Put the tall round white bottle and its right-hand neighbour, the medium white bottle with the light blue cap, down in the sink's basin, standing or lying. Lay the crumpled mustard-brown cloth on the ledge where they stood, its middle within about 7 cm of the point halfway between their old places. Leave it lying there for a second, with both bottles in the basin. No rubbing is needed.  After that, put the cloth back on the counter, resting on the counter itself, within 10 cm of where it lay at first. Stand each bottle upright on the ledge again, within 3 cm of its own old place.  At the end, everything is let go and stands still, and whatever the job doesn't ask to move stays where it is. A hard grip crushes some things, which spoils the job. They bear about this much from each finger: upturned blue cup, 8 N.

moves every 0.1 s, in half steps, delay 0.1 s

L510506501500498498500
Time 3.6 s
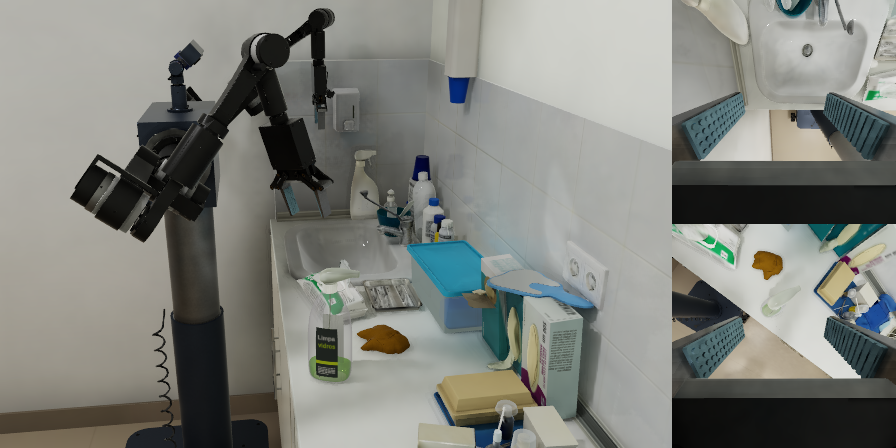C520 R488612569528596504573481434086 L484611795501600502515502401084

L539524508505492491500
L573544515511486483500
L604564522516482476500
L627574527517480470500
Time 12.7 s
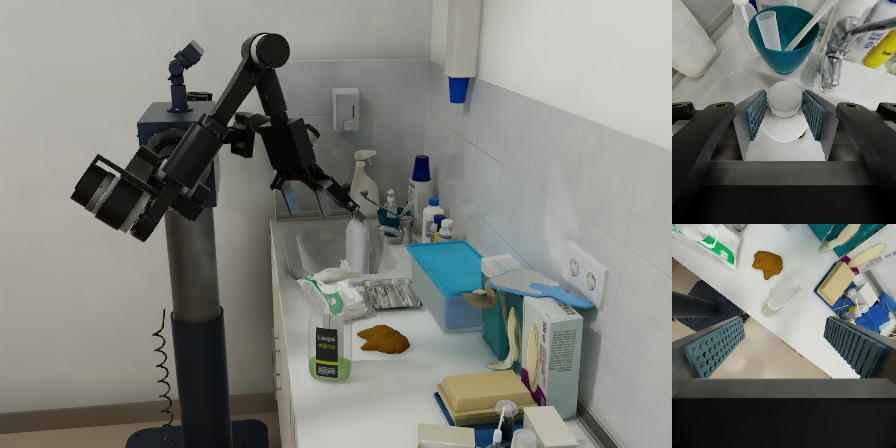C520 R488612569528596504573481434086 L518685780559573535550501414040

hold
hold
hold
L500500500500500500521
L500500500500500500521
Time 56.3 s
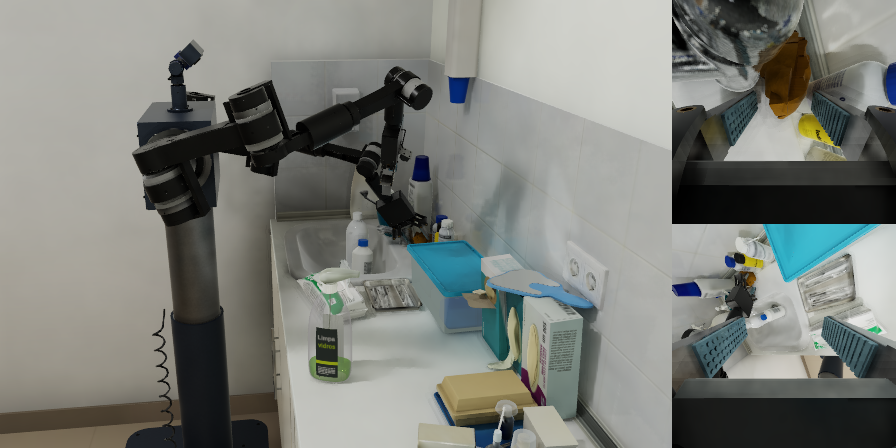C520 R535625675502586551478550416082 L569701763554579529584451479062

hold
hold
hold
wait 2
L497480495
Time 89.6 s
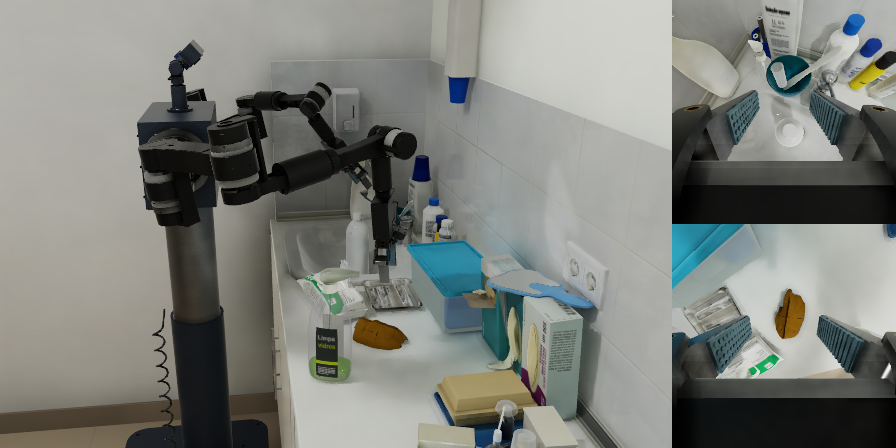C520 R532666616509599510474512404074 L520656785551578536553505415058

L481496507
L497498504
hold
hold
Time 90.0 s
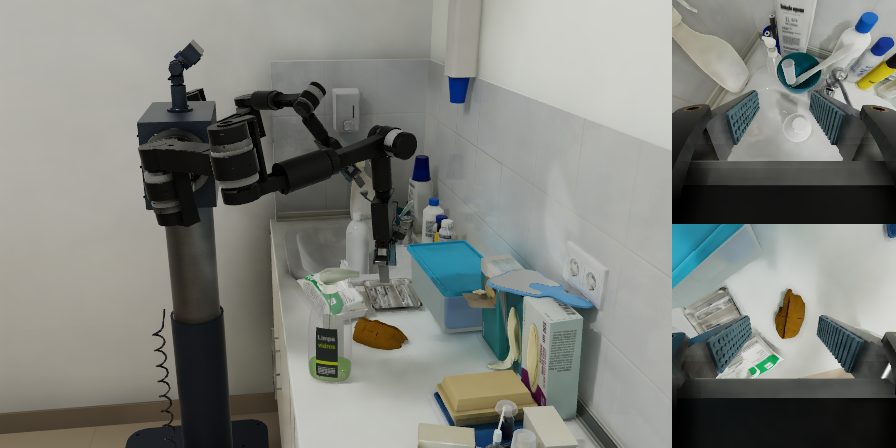C520 R532666616509599510474512404074 L515656787549578539556506417058

hold
L487524478510514503500
L461564435525536510500
L453570424525540512500
L476536458511520506500
L495508493
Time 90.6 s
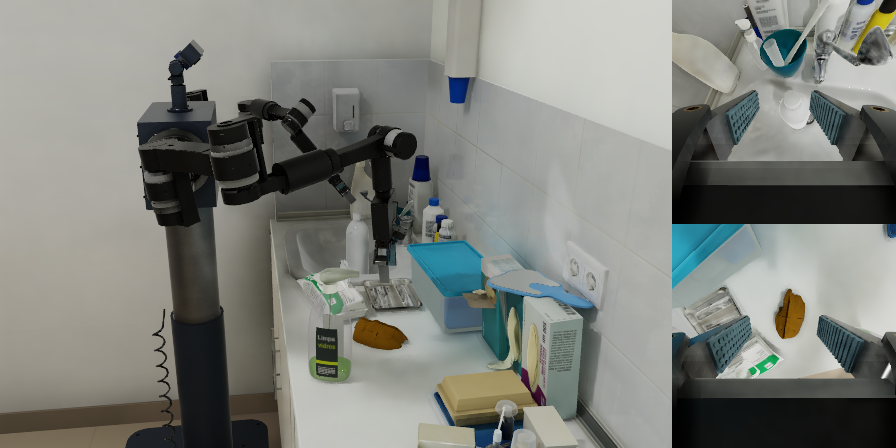C520 R532666616509599510474512404074 L509666776553576538537520409058

hold
hold
hold
L508510503499498496500
L523538508492492489500
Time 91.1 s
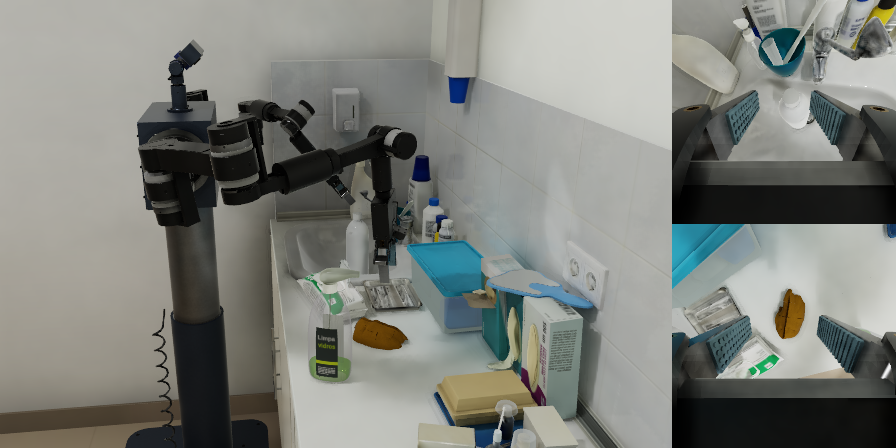C520 R532666616509599510474512404074 L509666776553575538537520409058

L536568514487486482500
L537584520485484480500
L528580518487488482500
L514556512492494489500
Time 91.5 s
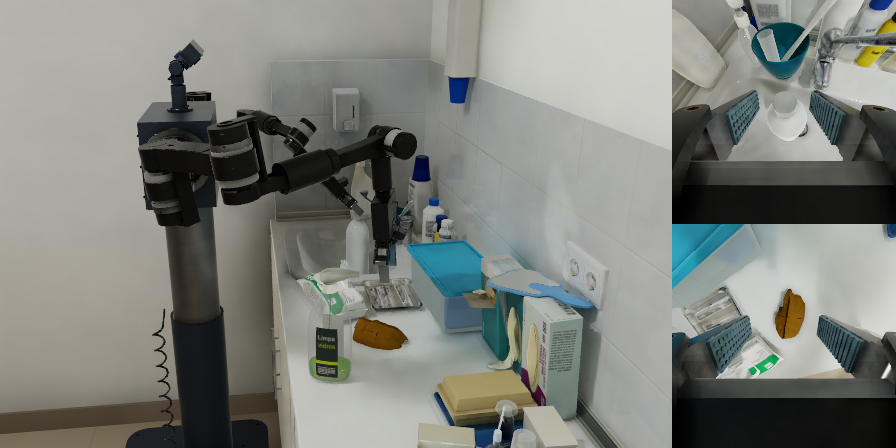C520 R532666616509599510474512404074 L516680779560571537547506412058

L503524505
L500504500
hold
hold
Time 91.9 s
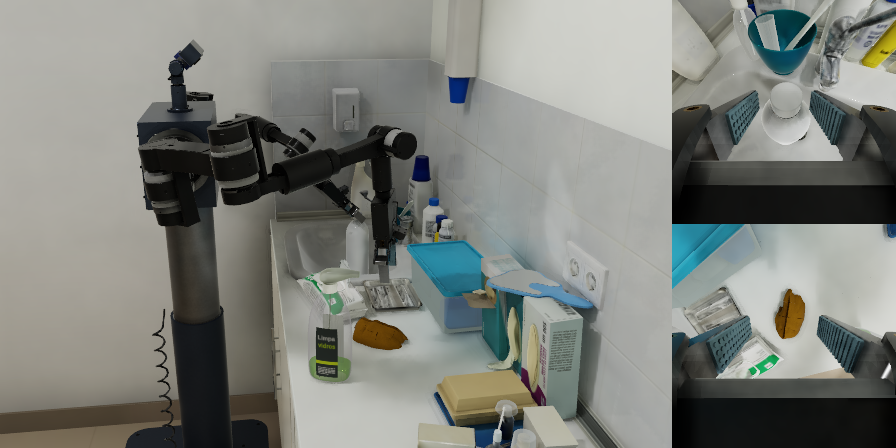C520 R532666616509599510474512404074 L517685780561570536549502413058

hold
L500500500500500500493
L500500500500500500493
L500500500500500500486
L500500500500500500486
L500500500500500500486
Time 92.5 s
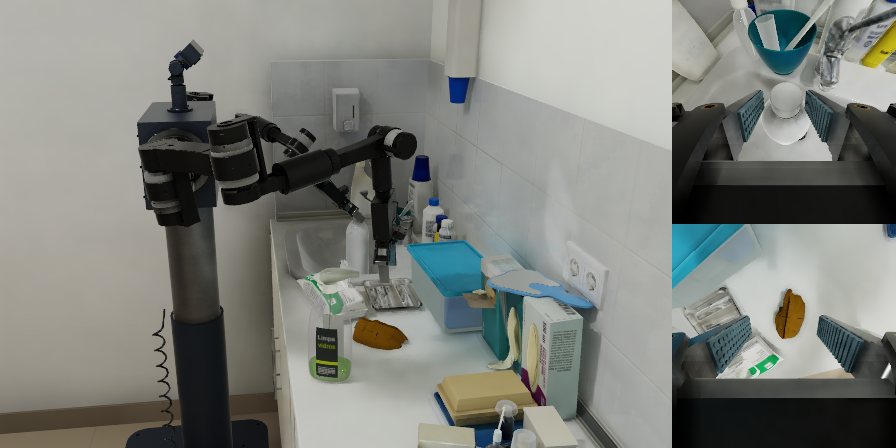C520 R532666616509599510474512404074 L517685780561570536549502413044

L500500500500500500486
L500500500500500500486
L500500500500500500486
L500500500500500500493
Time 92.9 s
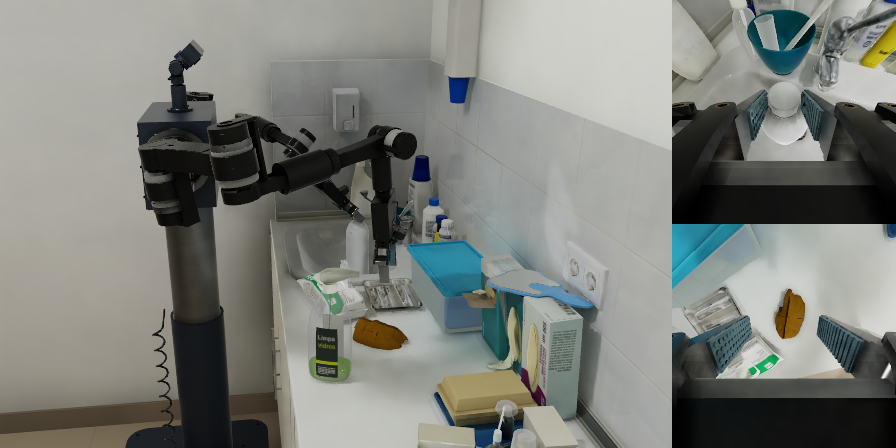C520 R532666616509599510474512404074 L517685780561570536549502413039

L500500500500500500493
L500500500500500500493
hold
hold
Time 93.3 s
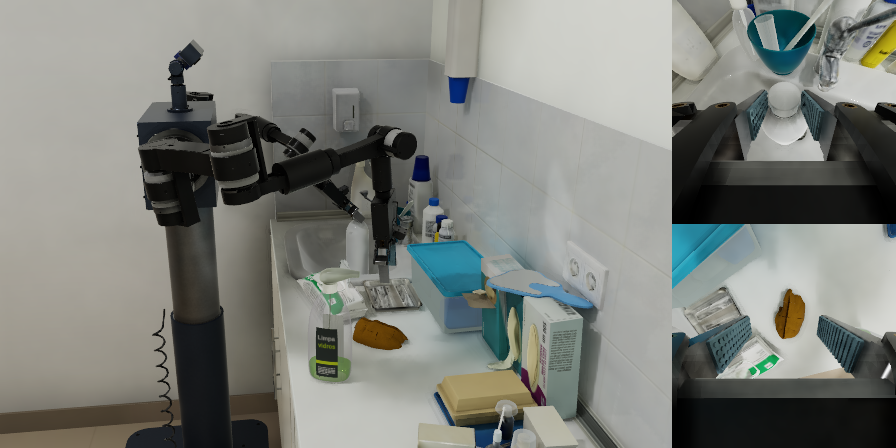C520 R532666616509599510474512404074 L517685780561570536549502413039

hold
L503492509500496502490
L508468528502490502490
L515434551502484502490
L516400565499478504490
L510372568495474505490
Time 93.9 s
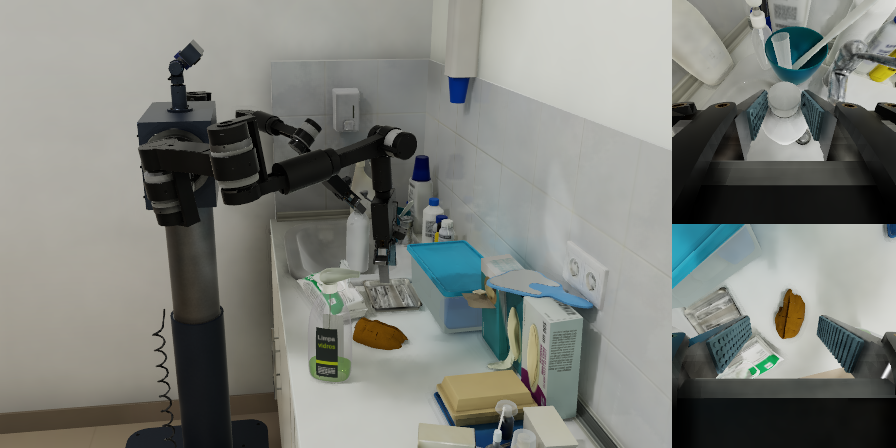C520 R532666616509599510474512404074 L519673789554572542559503419039

L497350560491474507490
L483336544485476506490
L472328526481480503490
L459334506479488503490
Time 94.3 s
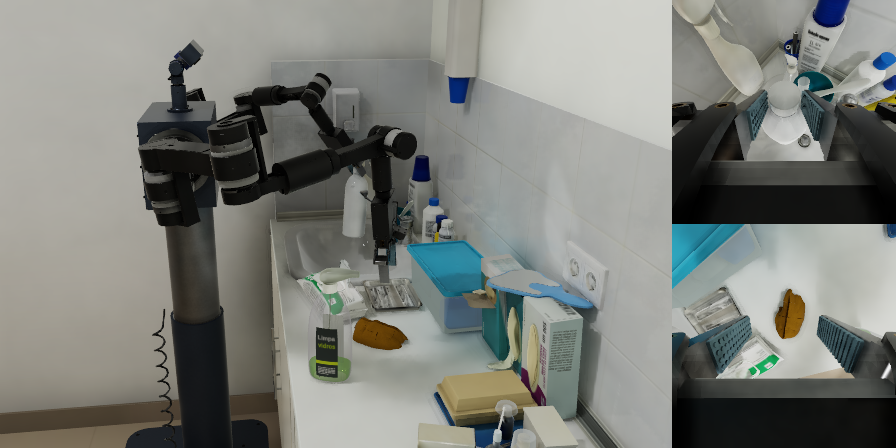C520 R532666616509599510474512404074 L516645798544578544570500429039

L451346493477494503490
L450368482480496501490
L458398482484498500490
L474438488490502500490
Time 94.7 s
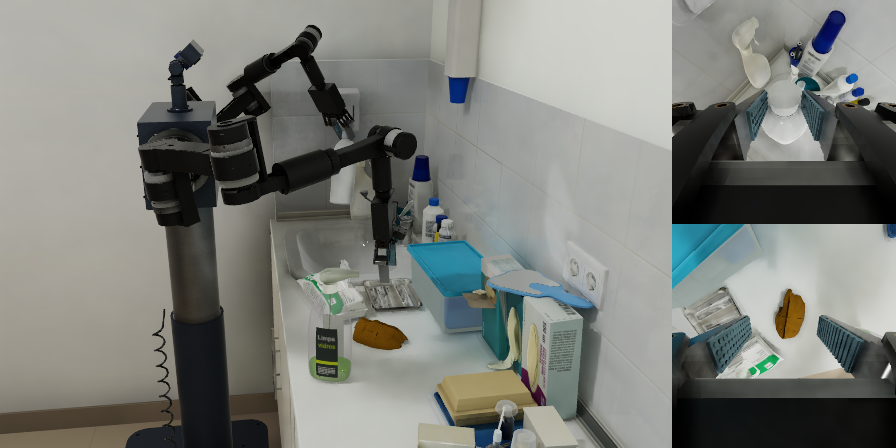C520 R532666616509599510474512404074 L506616796540585534574492433039

L491476495
L498494498
L500500500
hold
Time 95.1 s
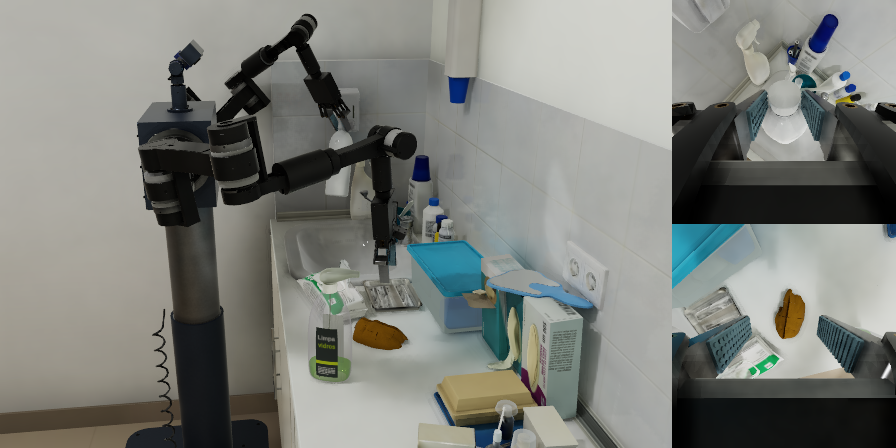C520 R532666616509599510474512404074 L503611795540586531573491432039

hold
L518498499500502498490
L566494492501512494490
L621492486504524488490
L666490485509530483490
L690490488513534480490
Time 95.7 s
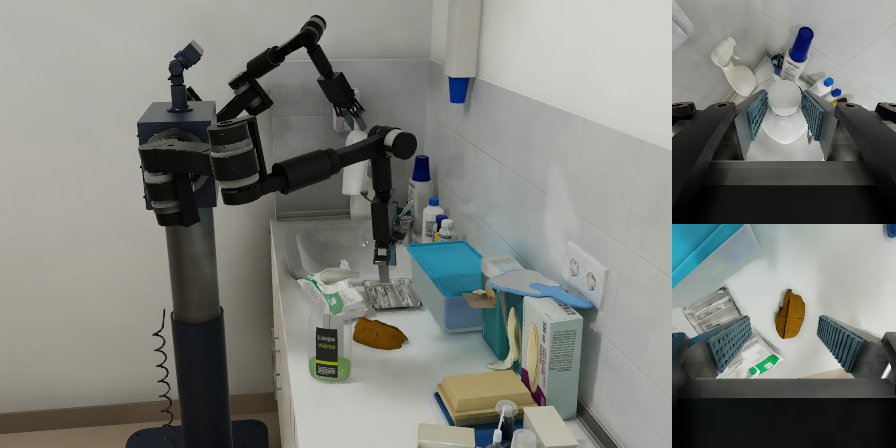C520 R532666616509599510474512404074 L522609793549583527563488423039

L695492495517536478490
L682496503523534479490
L655500505525528482490
L616502505520522487490
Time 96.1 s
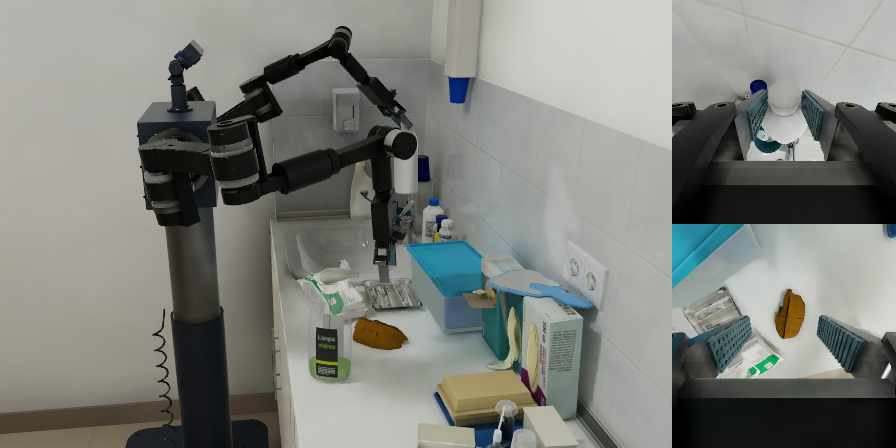C520 R532666616509599510474512404074 L561607793567570524540493409039

L568502504513512492490
L524500502505504497490
L504500499
hold
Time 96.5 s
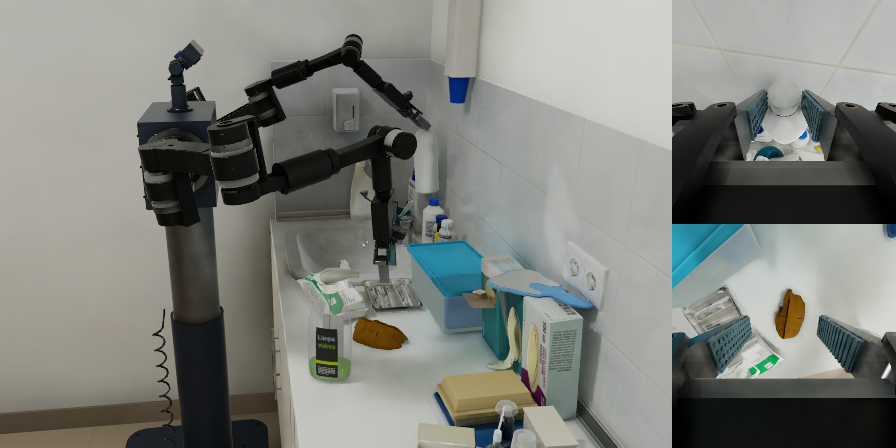C520 R532666616509599510474512404074 L573608794572565523532498405039

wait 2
L509550509
L519664521502498500490
L509748522
L493710509500502502490
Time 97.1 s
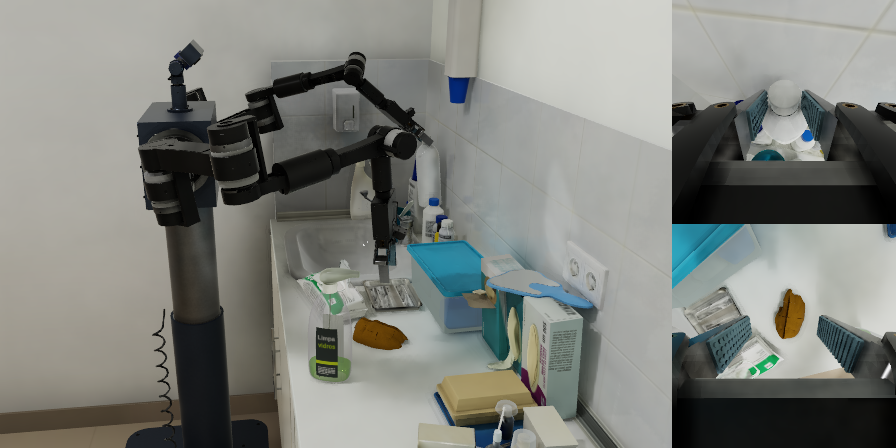C520 R532666616509599510474512404074 L576629797572564524533498406039

L490602500
L500518502
hold
hold
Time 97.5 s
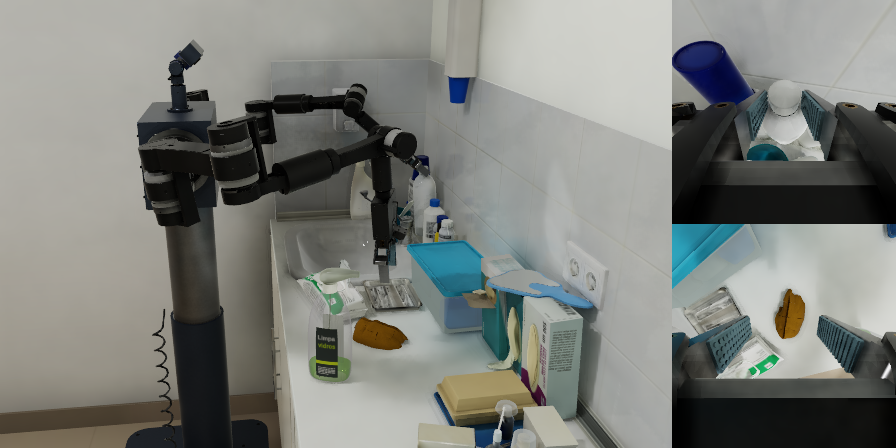C520 R532666616509599510474512404074 L575649796572565523532498405039

hold
L500512500
L504534501
L504538501
L502522500
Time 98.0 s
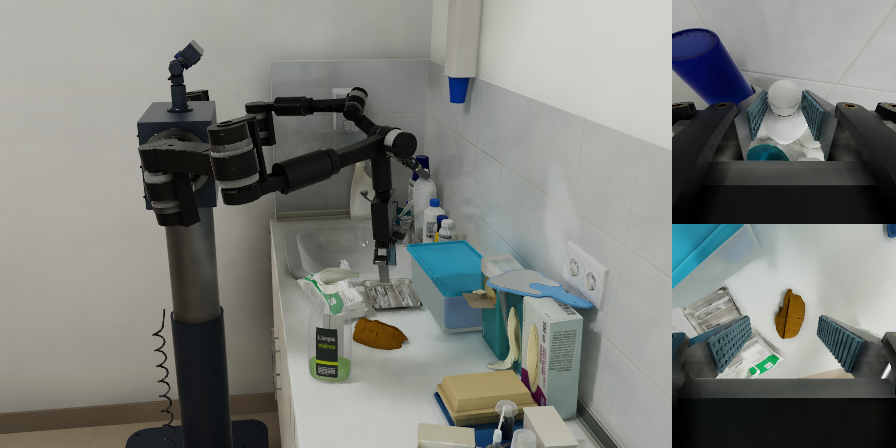C520 R532666616509599510474512404074 L575653797572565523532499405039

L500506500
hold
hold
hold
L500500500500500500522
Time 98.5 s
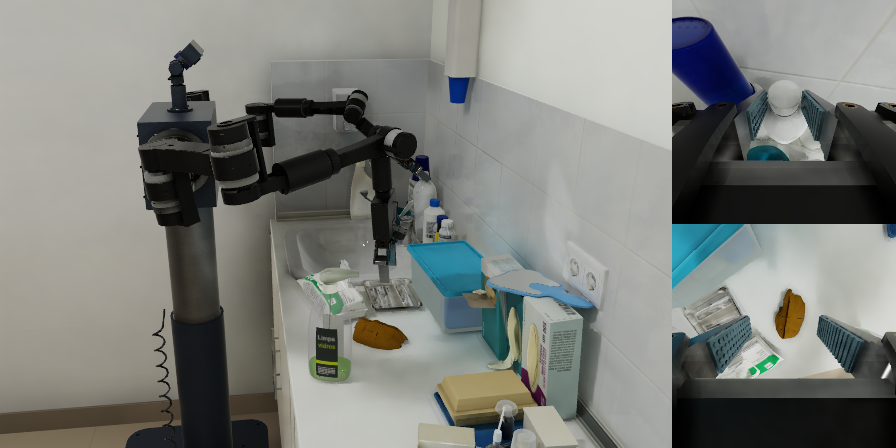C520 R532666616509599510474512404074 L575654797572565524532499405039

L500500500500500500522
L500500500500500500518
L500500500500500500506
hold
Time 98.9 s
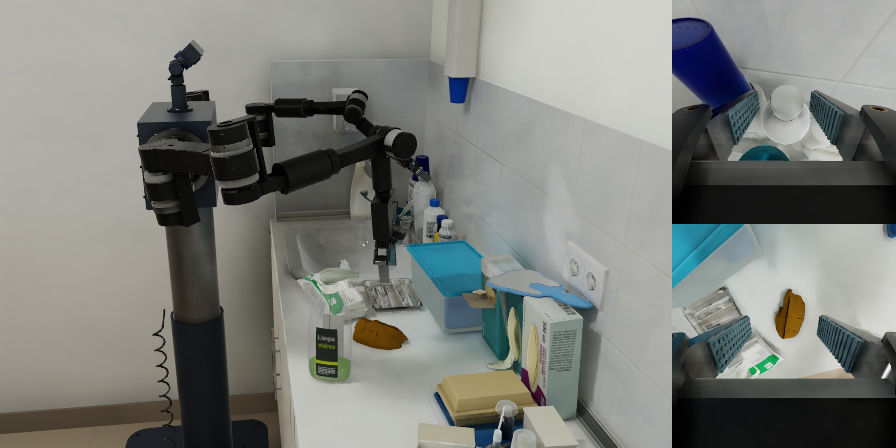C520 R532666616509599510474512404074 L575654797572565524532499405058

hold
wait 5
L490492497
L470468487
L446444480
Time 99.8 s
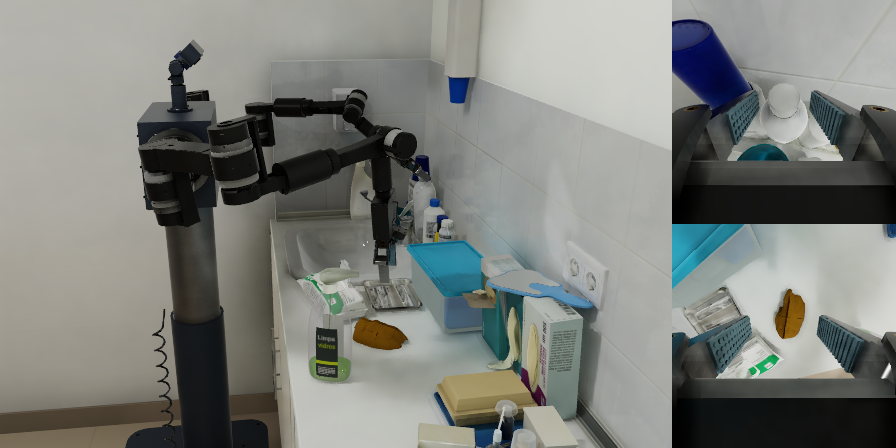C520 R532666616509599510474512404074 L573651796572565523532499405058

L430436479
L430444483
L451464491
L480484497
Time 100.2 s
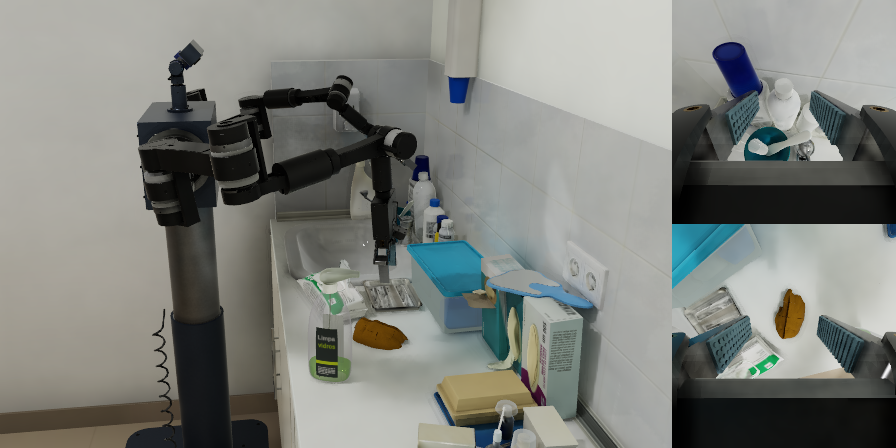C520 R532666616509599510474512404074 L561641792573565523532499405059

L496496501
hold
hold
hold
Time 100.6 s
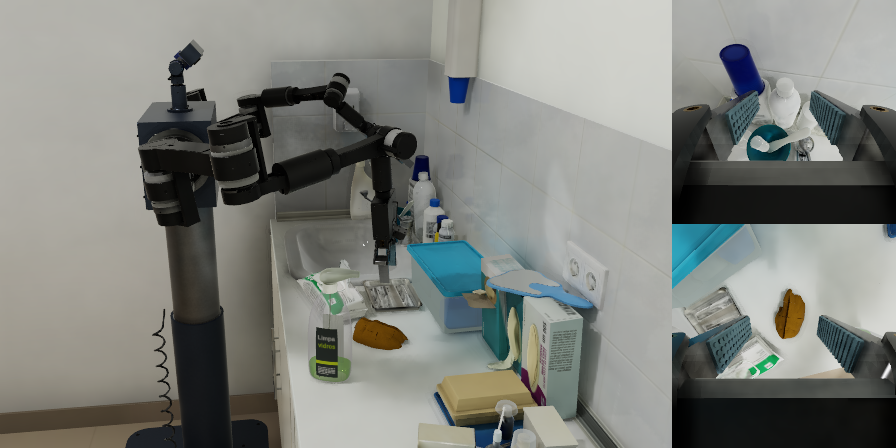C520 R532666616509599510474512404074 L559640792573565524532499405059

hold
hold
hold
hold
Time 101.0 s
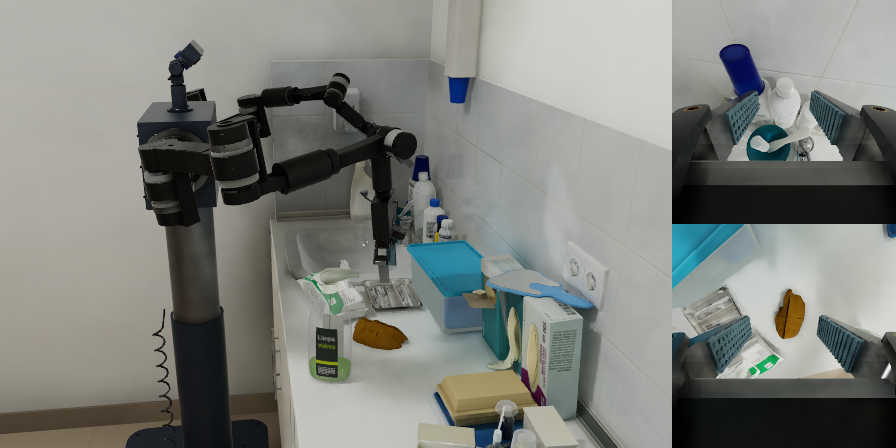C520 R532666616509599510474512404074 L559640792573565524532499405059

hold
hold
hold
hold
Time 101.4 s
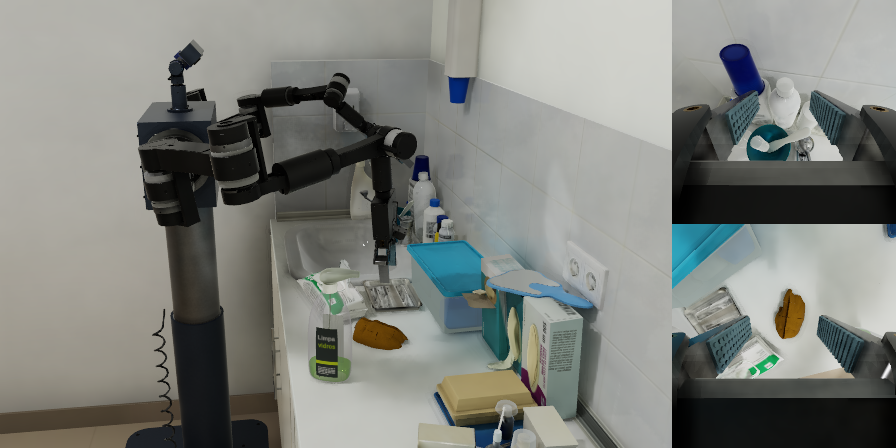C520 R532666616509599510474512404074 L559640792573565524532499405059

hold
hold
hold
hold
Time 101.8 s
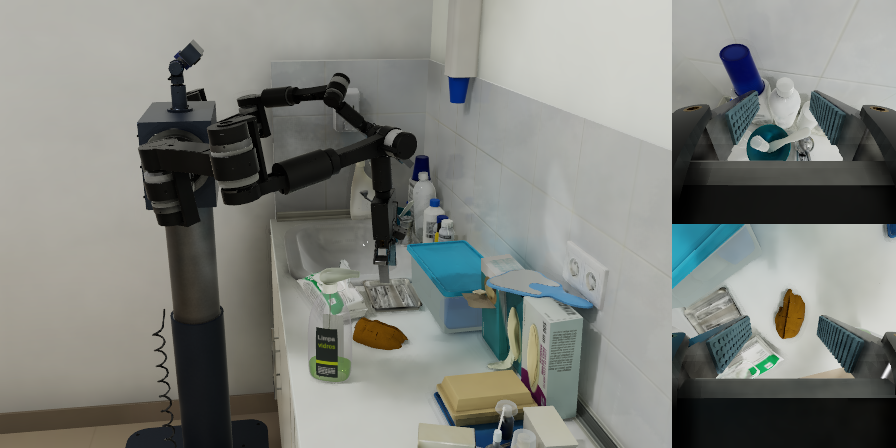C520 R532666616509599510474512404074 L559640792573565524532499405059

done
